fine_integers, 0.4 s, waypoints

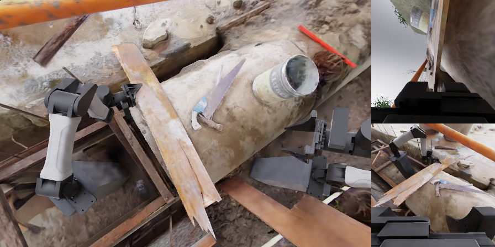R 137 -213 409, 30 68 -67, 92 -39 1, 73. L 473 297 97, 38 -92 -9, -26 -1 -97, 4. Camera 73 182 884, 24 -14 -96, -4 -99 13
13702,-21261,40882,-21102,-13965,-9425,7267,47283,29696,9705,-7110,21379,-20434,436

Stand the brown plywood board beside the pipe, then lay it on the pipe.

13700,-21266,40867,-21106,-13967,-9420,7267,47043,30808,13413,-6903,21471,-20626,0
